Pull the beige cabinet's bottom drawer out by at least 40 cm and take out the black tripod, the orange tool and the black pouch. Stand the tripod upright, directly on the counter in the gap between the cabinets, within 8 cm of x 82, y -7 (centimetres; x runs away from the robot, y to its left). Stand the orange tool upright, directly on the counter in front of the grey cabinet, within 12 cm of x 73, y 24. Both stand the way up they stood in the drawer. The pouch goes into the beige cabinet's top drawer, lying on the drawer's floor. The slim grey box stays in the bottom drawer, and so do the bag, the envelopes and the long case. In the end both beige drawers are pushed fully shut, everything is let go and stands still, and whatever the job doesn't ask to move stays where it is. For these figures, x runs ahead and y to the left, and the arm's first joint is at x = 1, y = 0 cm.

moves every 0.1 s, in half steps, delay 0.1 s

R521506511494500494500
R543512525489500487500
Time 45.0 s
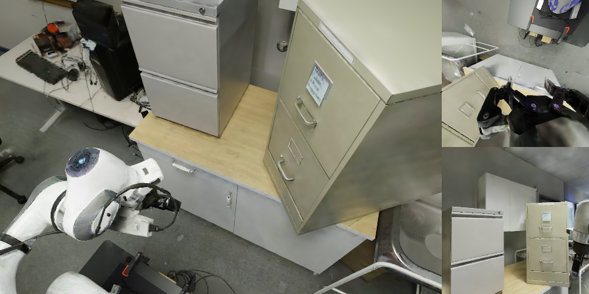C554 R463694331530594513407526525080e389648218

R568518538481500481494
R585520553477502477494
R595520560475504474495
R600518564473504474500
R602516564473504474500
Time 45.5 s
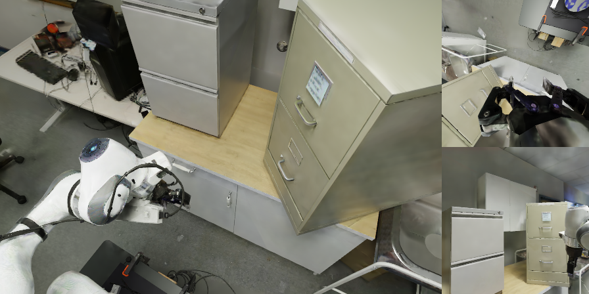C554 R473699336541591504410539521074e392641227

R602514566475504474500
R579508553483502481500
R579508555485502481492
R583506555485502477492
R591508559484500473494
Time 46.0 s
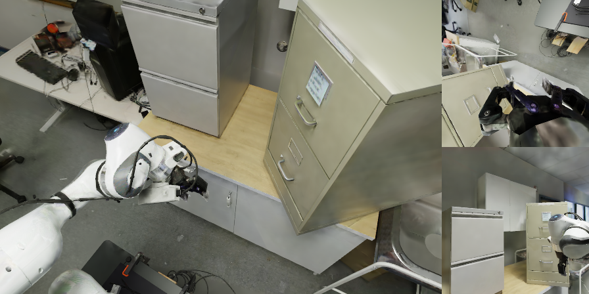C554 R488703344552585491416553514069e397631245

R573508552487500479500
R575512559487500479500
R579510561487500477500
R588510567488500473500
R571510558491500479500
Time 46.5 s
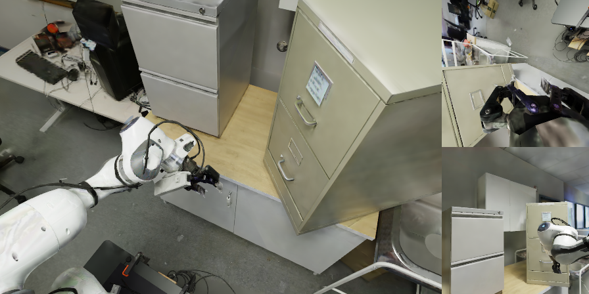C554 R500705351564575483425566507066e404627259

R574514563493498480500
R578514565493496478500
R586512569494496474500
R569512560495498480500
R570516562495498480500
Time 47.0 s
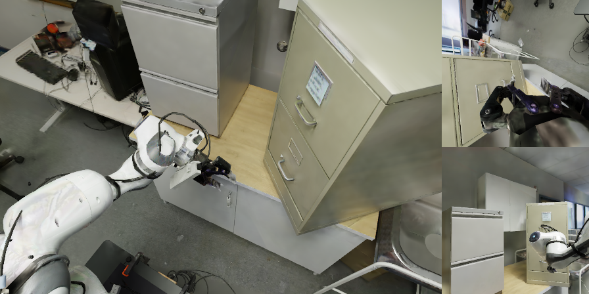C554 R513708360574564479435576501066e414626272

R574514565495496476500
R582512567494496472500
R567510552495498478500
R569510554495500478500
R569506554495500476500
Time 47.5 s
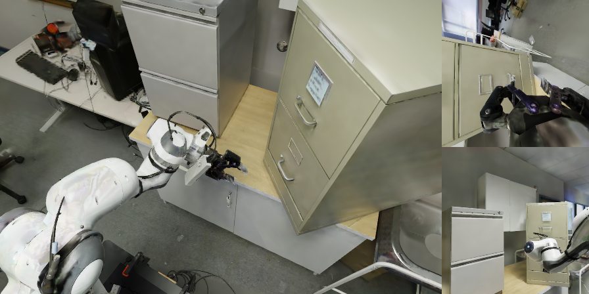C554 R524712370583552481446584495066e425628283

R569504554495498476500
R561508552495498478500
R546506539497500484500
R538502534499502486500
R532496530499502488500
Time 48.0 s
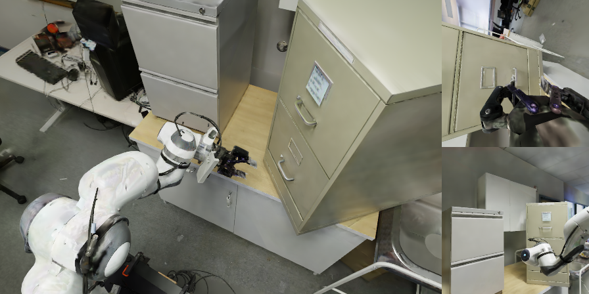C554 R534714377589541481457590491066e434631292

R530492528499500488500
R527494526499500488500
R523494521501500488500
R521496521501502490500
R521496519501502490500
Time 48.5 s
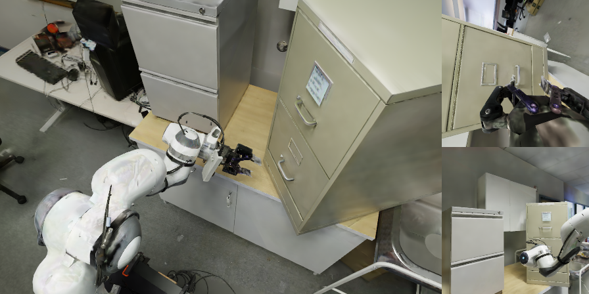C554 R539715380591536482461592489066e437634296

R521494519499502490500
R517494517501502490500
R513492513500502492500
R510492509
R508490506
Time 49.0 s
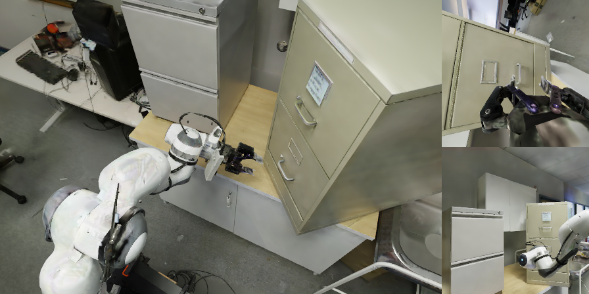C554 R541716382592534482464593488066e439635298

R506488504
R506488504
R506492504
R504496504
hold
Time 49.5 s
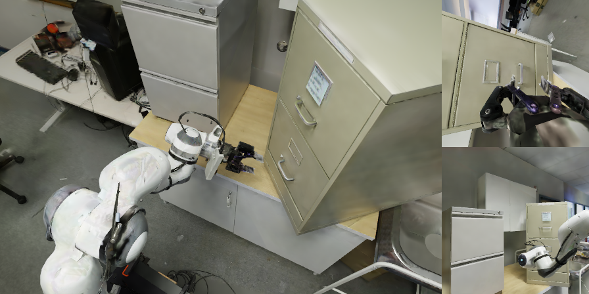C554 R541715383593532481466593489066e440636298

hold
hold
hold
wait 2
R520506499
R542512500500498500500
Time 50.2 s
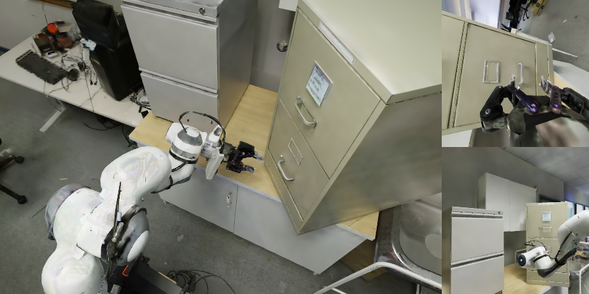C554 R542715383593531481466594489066e440636299

R564520502502496500493
R576528507504494500493
R581534511504492502492
R583536513506492502500
R573532512506494502492
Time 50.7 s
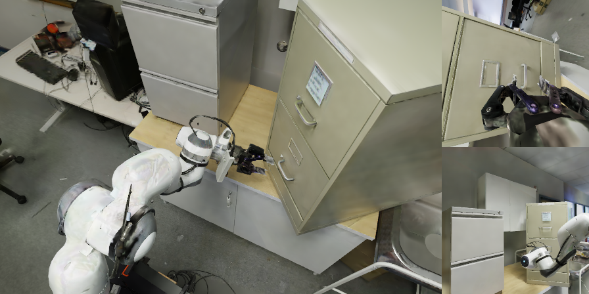C554 R552717382594528481469594488058e444639301

R565530512506494504494
R553526511504494504485
R548524509504494506490
R534518508504494506460
R521514509504494506460
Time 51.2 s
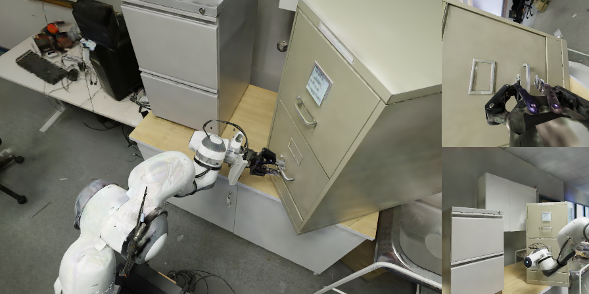C554 R563720382594528482470595489039e449642303

R512510509504494506462
R506508508504494504471
R504508508502496504480
R506502506502496504488
R506502506502496504488
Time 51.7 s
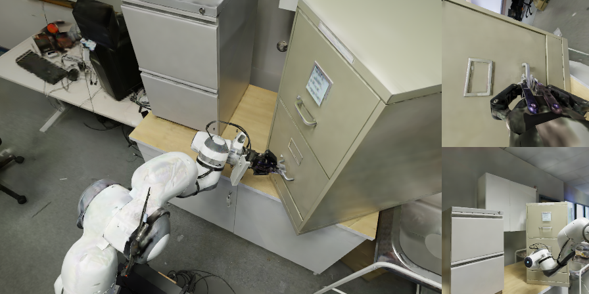C554 R564721382594528483470595489013e450643303

R506502506502496504488
R506502506
R506502506
R506502506
R506502506
R498502504
R490502501
R474502496
R456502491
R433502484
R407502474
R382502467
R360502460
R364502460
R356502457
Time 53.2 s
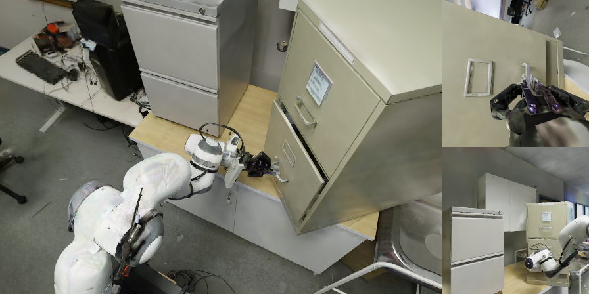C554 R557721380595529485469595490013e447639301

R352502455
R353502453
R349502451
R347502451
R349500451
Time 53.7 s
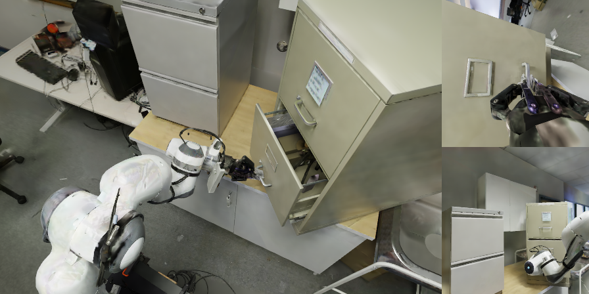C554 R541721375594529485469595490013e438634296

R347500449
R349500449
R351500449
R353500449
R353500449
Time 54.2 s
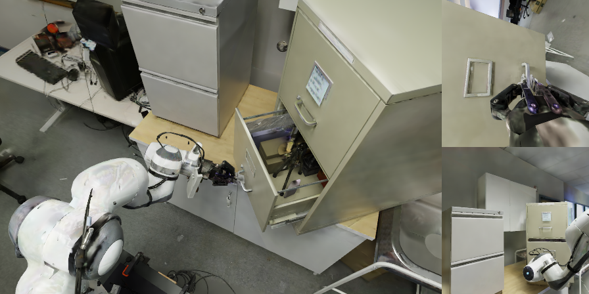C554 R523722370594530485469594490013e429630290

R357500449
R357500447
R357500447
R361500448
R361500448
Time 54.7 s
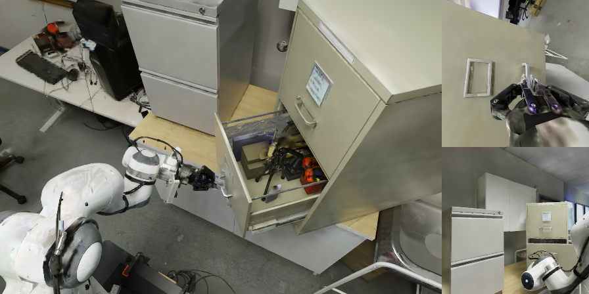C554 R505722365594530485468594490013e420627284

R363500448
R367500448
R367500446
R367500446
R381500451
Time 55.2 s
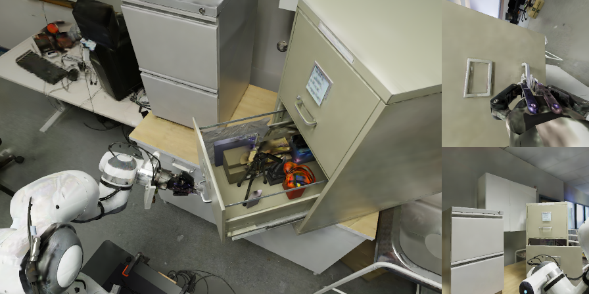C554 R487722359594530485468594490013e413626277

R383498451
R385498449
R393498452
R399498452
R412498457
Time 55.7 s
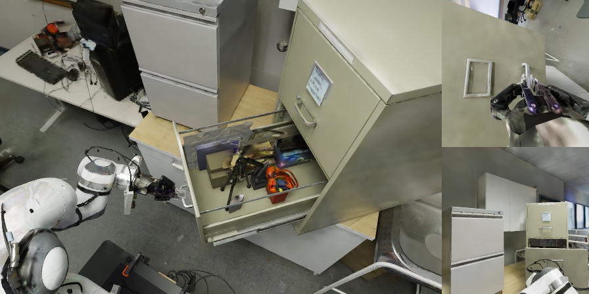C554 R471722355594530485468594490013e408626272

R422498459
R442498464
R458498469
R470498472500502498535
R475498474498502498536
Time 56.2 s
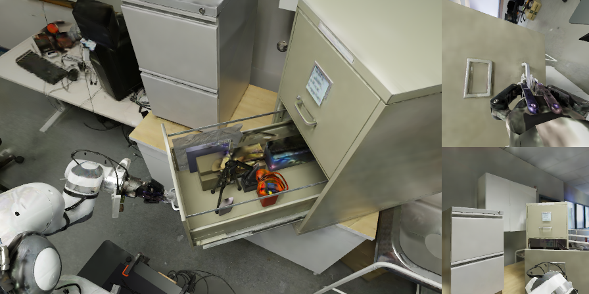C554 R463722352594531486468594490013e405626269

R475498474498502498534
R489494475498502498526
R503492480500504498518
R511494487500504498509
R510496493
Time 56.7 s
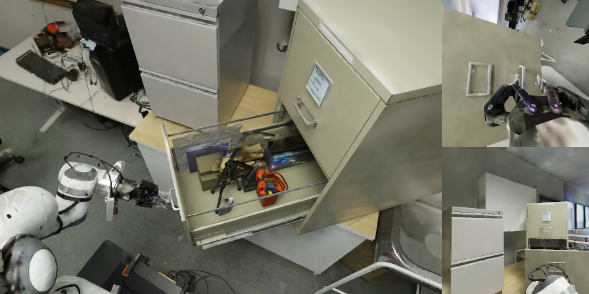C554 R458722350594530486468594490048e404626267

R508500498
R508502500
R506502502
R506502502
R502502504
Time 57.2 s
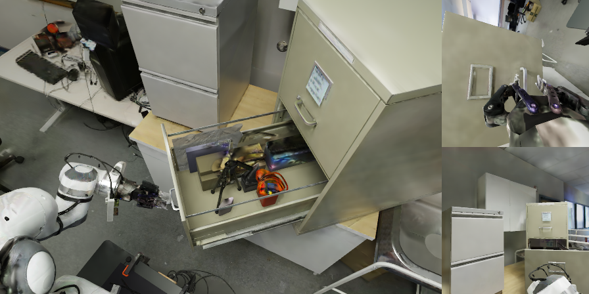C554 R459721349594530485469594490048e404626267

R500502506
R500502506
R481488509
R463472512502502502500
R465440510512508507505
R469410508517516511505
R482382503525522514508
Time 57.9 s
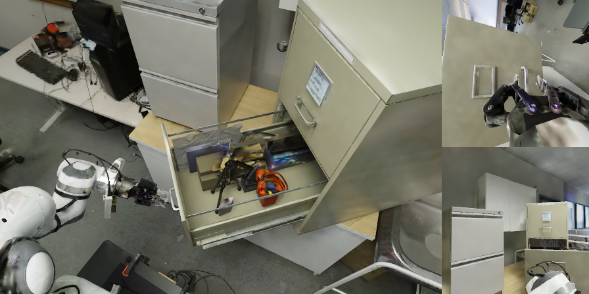C554 R457718350593532483467594495051e404627265

R490366499529526518500
R496362496531528520508
R498364494533528520505
R500366494533528520508
R500370496531530522505
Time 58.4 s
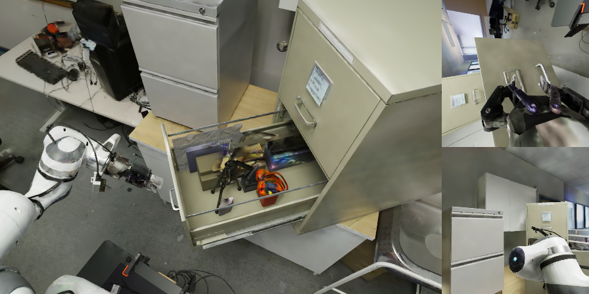C554 R456694351586546476459589521063e400628255

R500374498531530522509
R500376502531530524506
R508386504531530524509
R516394505531530524505
R532410508531530524507
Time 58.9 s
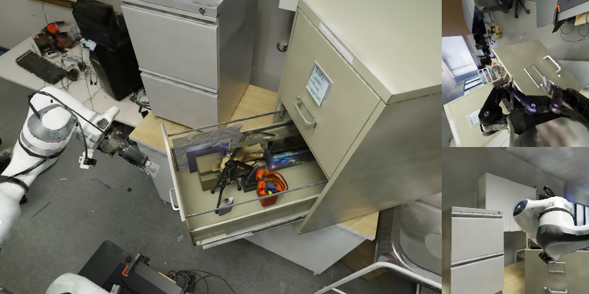C554 R458671350574562473455575549076e399629251

R541424510531530524500
R531452510519522517500
R515478511509514513500
R499498512502508508500
R491506512498504506500
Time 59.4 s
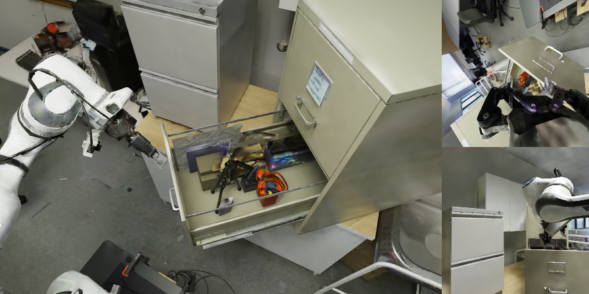C554 R464658350564573475456561566080e400628253

R492506508
R492504506
R492504506
R494502506
R496500504
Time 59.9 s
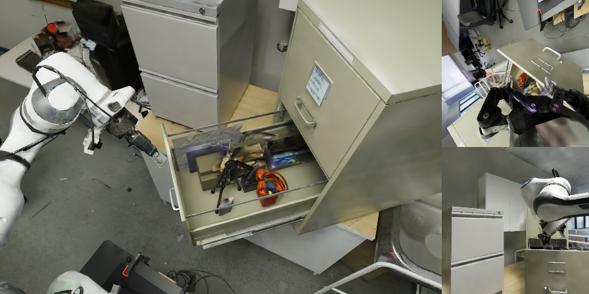C554 R464659351562574474456561566080e401628255

hold
hold
hold
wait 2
R526490502510510505500
R552480503521518509500
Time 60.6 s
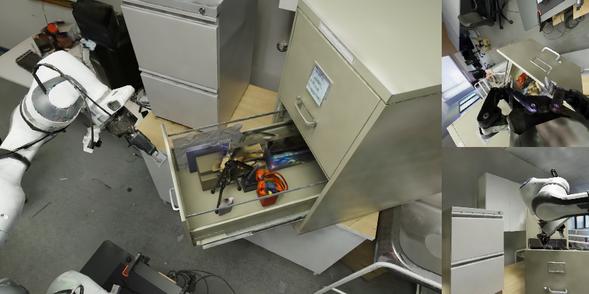C554 R463659352562574473456561566080e402627257

R580482509527524516500
R599486516531524518500
R585494521525518514500
R587504527525518514500
R584510531525518512500
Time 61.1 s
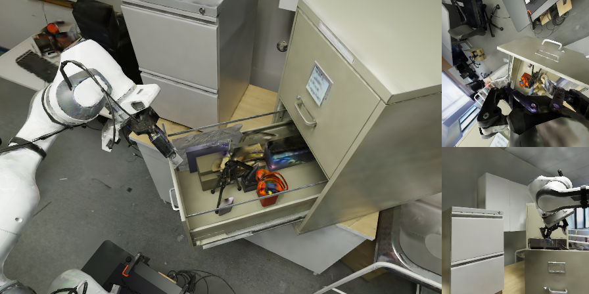C554 R476656350551582475463547580080e405627259

R588512531525516512500
R592512530525516512500
R589510527523516511500
R581508525521514509500
R569506524520512507500
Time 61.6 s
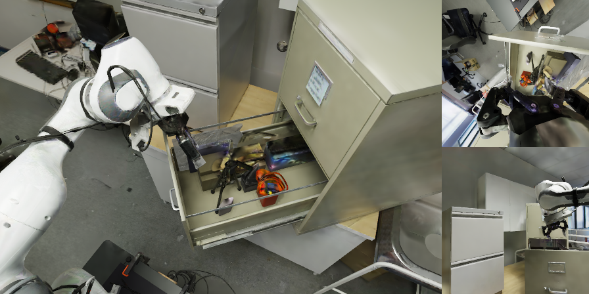C554 R490658353542589481470534589080e410626264

R551502523516508505500
R541502520514506503500
R537500520512504503500
R535502518512504501500
R535502516512504501500
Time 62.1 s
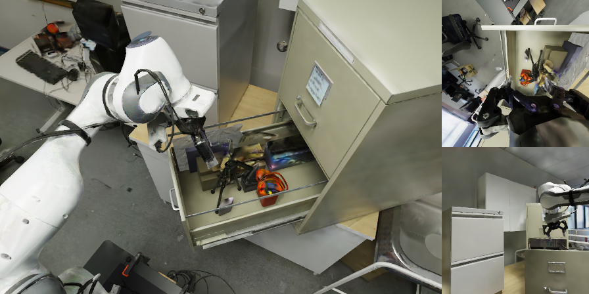C554 R498659354537592484474527593080e414626267

R535502516512504501500
R533502516510504501500
R533502516510502501500
R529502516510502501500
R523502513508500500500
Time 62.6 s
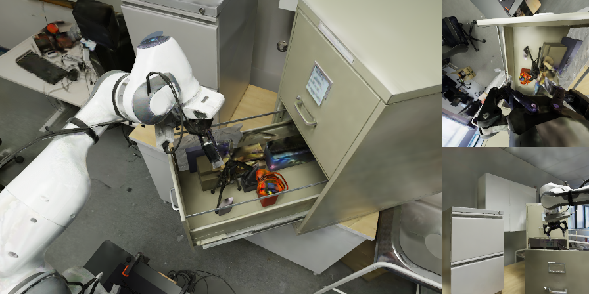C554 R502660355534593486477523595080e415625268

R519500511506500498500
R515500511
R513500511
R513500511
R512502509
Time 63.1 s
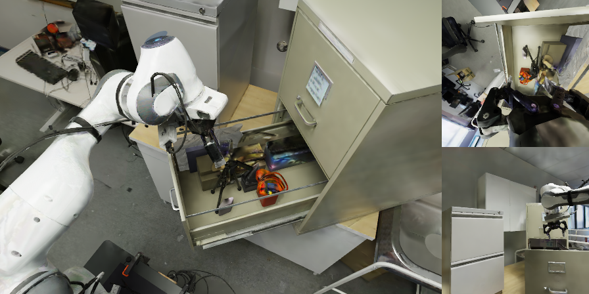C554 R503660356534593487477521595080e416625269

R510502505
R504502502
hold
hold
hold
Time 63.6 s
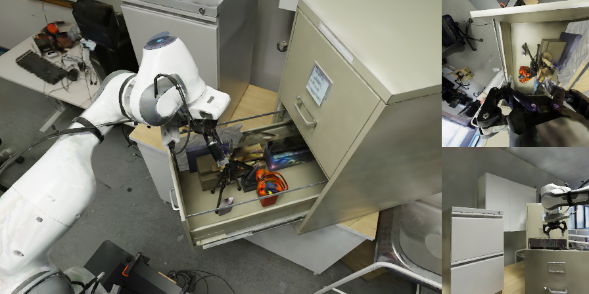C554 R505660357535593489477520595080e416626269

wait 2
R496514508506502496500
R495528518512504493500
R490550527521510487492
R484566531527514482492
R482574529529514480490
R481576523527514480500
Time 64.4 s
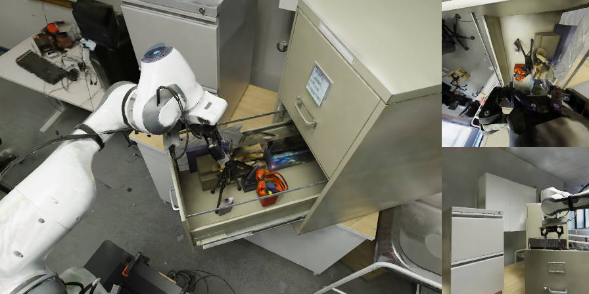C554 R506666364540592498482510598072e414626267

R493574510519510483500
R506572498513508487500
R519568491505506488500
R529564488500504492500
R531552486498502494500
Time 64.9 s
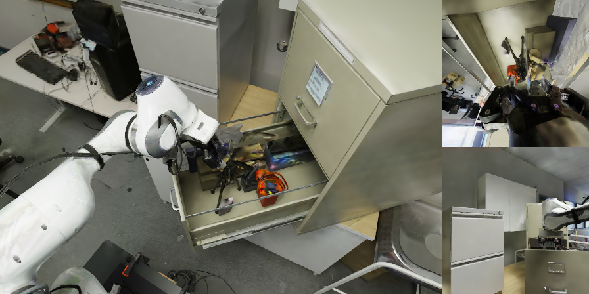C554 R505680369545589506488499599068e411626262

R531542488498502494500
R531534492498502494500
R528532494498500494500
R522522495496500494500
R516512493496500494500
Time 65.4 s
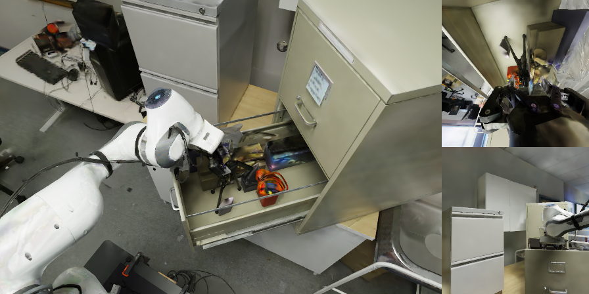C554 R509688368546589507488498599068e411626263

R512504493496502496460
R512500493498502496460
R510500493496502496460
R510500493496500496460
R508500494498500496460
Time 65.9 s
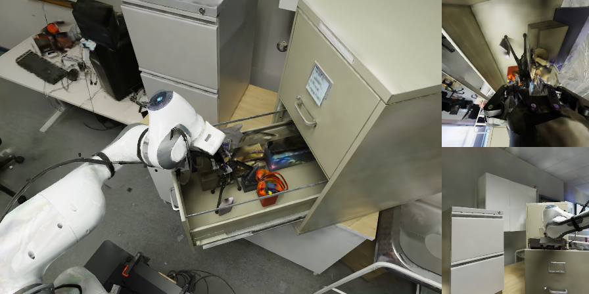C554 R510689368546588507488499599043e412626263

R506502496498500496462
R504502498498500498465
R502502498498500498465
R502502498498500500465
hold
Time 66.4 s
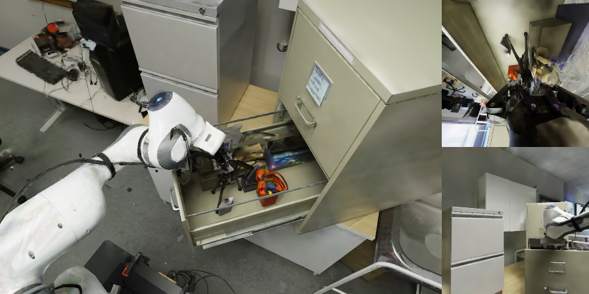C554 R511689367548588506488500599035e412626263

hold
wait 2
R498484494
R497466490
R491444483
R483422481498498498490
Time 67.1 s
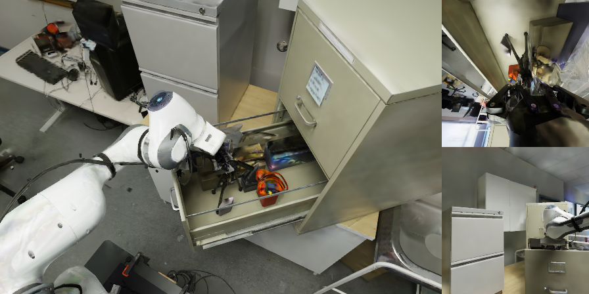C554 R511688367548588505489500599035e411626263

R459408478496492492490
R437404474495484486490
R416410471491480479490
R402420468491476477490
R404436466491478477490
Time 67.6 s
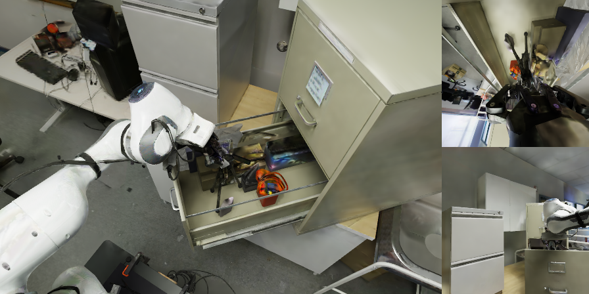C554 R506676365554584506484503599035e406627259

R396432458492472473490
R389422451490468469490
R401402448496460472490
R413386443504454474490
R445378441511452481490
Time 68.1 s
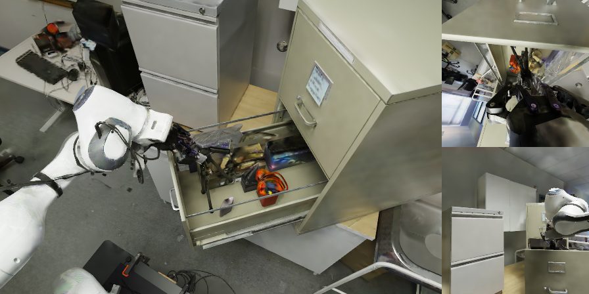C554 R489664361566574513469512594035e395632245

R473374444519448487490
R499378454524446493490
R512384465528444500490
R522388473530444506490
R525388481532444508490
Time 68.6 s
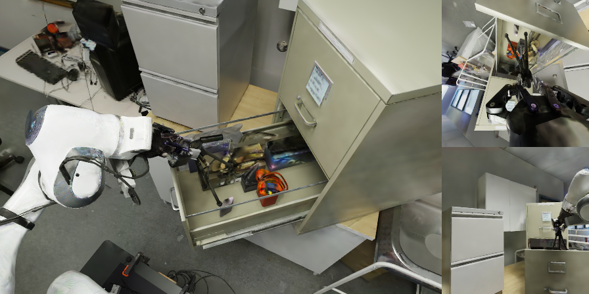C554 R488642352565566538445507583035e393640227

R527384490531444510490
R528378500531444512490
R525380516529442514490
R522380531529442516490
R512412535521456513490
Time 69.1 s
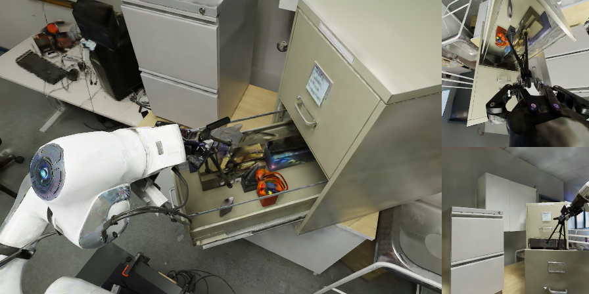C554 R495625348546560565423490564035e406643217

R504442530512472509490
R497466524504482506490
R491478517502488504490
R491482512502490504490
R489482509502490504490
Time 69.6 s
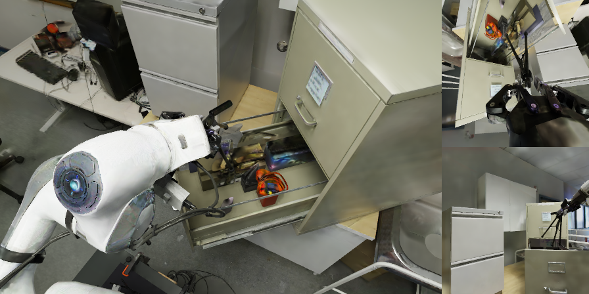C554 R497618351537557573417485553035e415642217

R492484506502492504490
R498488504502494504490
R502494502
hold
hold
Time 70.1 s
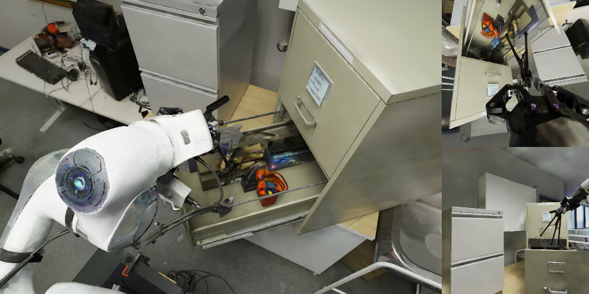C554 R496615352532557575415482550035e417641218

hold
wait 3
R498484528502486508490
R499464558503474514490
R495464586501470518490
R494470602497474518490
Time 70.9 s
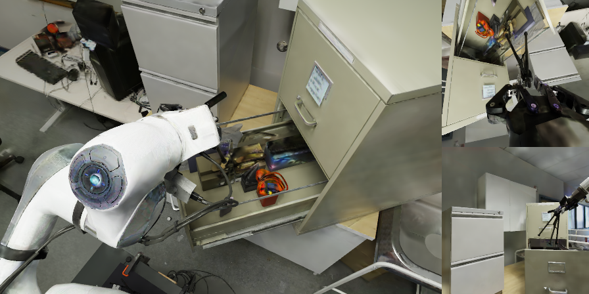C554 R495613355524558578413478543035e421640221

R489482610493480518490
R493488584491486512490
R491492580491490512490
R491496578489492511490
R487500585489490513490
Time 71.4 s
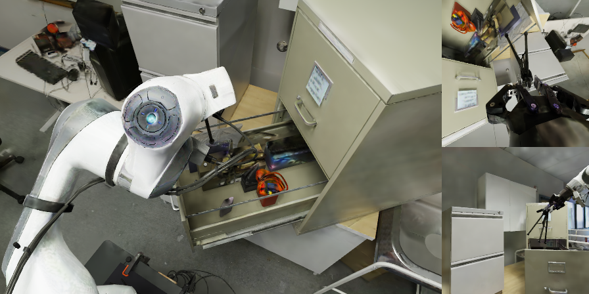C554 R491612372507562578410470532035e430633235

R492500568489494509490
R492500574489494509490
R491502578489494511490
R487502585489492513490
R496500568489494509490
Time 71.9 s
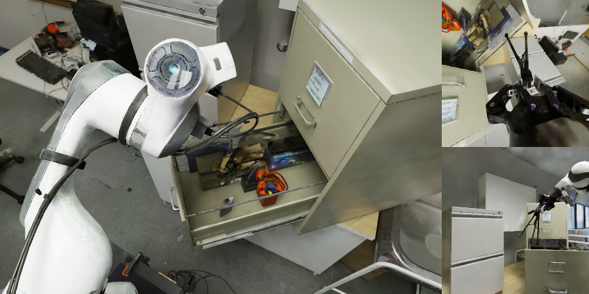C554 R486613386497567574411464528035e433629249

R498502572489496509490
R495502576487496509490
R493506586487494511490
R500504570488498505490
R508514575488502503490
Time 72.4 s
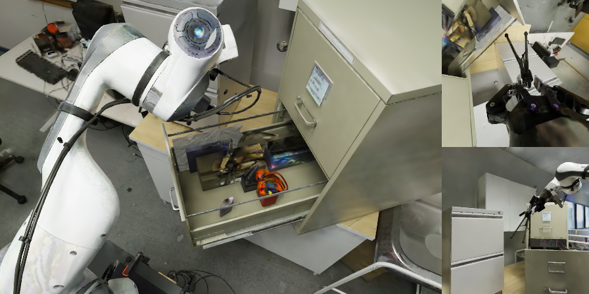C554 R481615400484570570413457523035e432627269

R509522577486506503490
R513530581484506505490
R524528562484508501490
R539546558482514497490
R547558557482520497490
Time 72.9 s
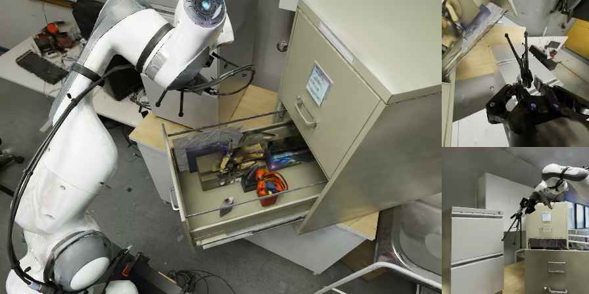C554 R477619415479573564414455524035e429631292

R547564555482522501490
R544546537486522503490
R550552527488526503490
R555558519488532501490
R559566520488536501490
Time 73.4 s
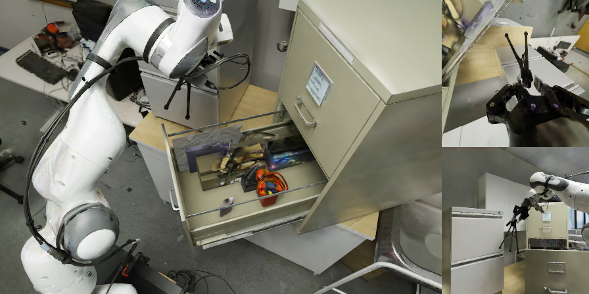C554 R480631426484580558414460532035e429636304

R557552513492534500490
R560562510492536498490
R564570504492538496490
R568580502492542496490
R558564495496536498490
